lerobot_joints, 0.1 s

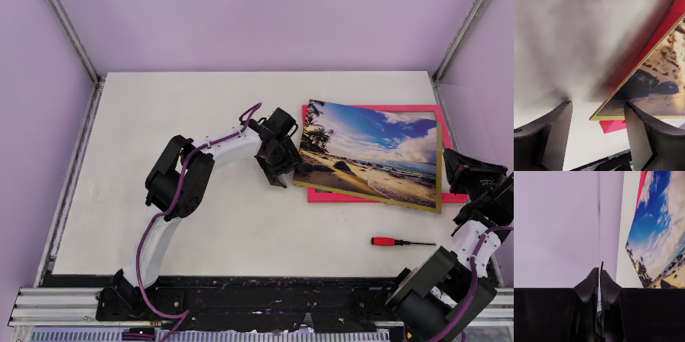R joints -47 61 27 15 -41 79, 303 -425 215, 97 -7 -25, -25 4 -97, 1. L joints -41 132 99 -35 10 -66, 350 -71 25, 17 -37 -91, 36 -84 41, 57. Camera -178 16 968, 50 1 -86, 0 -100 -1
{"right_j1.pos": -47.0, "right_j2.pos": 60.7, "right_j3.pos": 27.2, "right_j4.pos": 14.6, "right_j5.pos": -41.0, "right_j6.pos": 78.6, "right_grip.pos": 2, "left_j1.pos": -40.9, "left_j2.pos": 131.8, "left_j3.pos": 99.0, "left_j4.pos": -34.9, "left_j5.pos": 9.5, "left_j6.pos": -66.0, "left_grip.pos": 66}

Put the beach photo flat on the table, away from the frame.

{"right_j1.pos": -47.0, "right_j2.pos": 60.7, "right_j3.pos": 27.2, "right_j4.pos": 14.6, "right_j5.pos": -41.0, "right_j6.pos": 78.6, "right_grip.pos": 0, "left_j1.pos": -38.7, "left_j2.pos": 127.7, "left_j3.pos": 93.2, "left_j4.pos": -37.4, "left_j5.pos": 9.6, "left_j6.pos": -63.3, "left_grip.pos": 65}
